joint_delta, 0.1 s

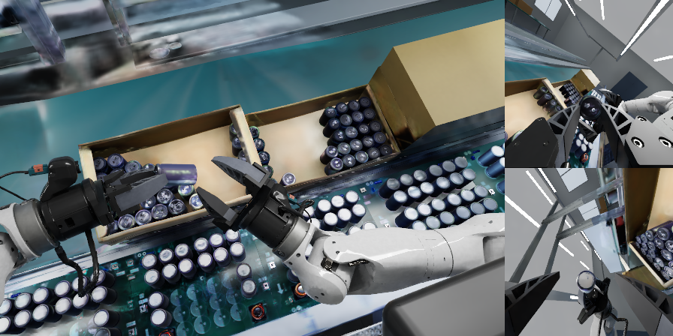R joints -71 -59 13 -120 138 -35 25, 341 130 342, 76 60 25, -6 44 -90, 89. L joints 140 -4 -124 -104 -94 24 -62, 354 201 375, 22 -97 -14, -73 -26 64, 35. Camera 98 129 834, 44 -14 -89, -31 -95 0

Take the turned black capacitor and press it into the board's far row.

R499500501500500500500500 L500500500500500500500465
